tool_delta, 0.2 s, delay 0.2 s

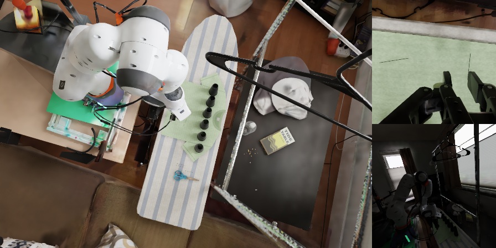R -56 1236 267, -3 100 1, 17 -1 99, 24. Camera 1425, 0 99 16, 100 0 0

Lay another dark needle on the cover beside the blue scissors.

R500523525500498500501
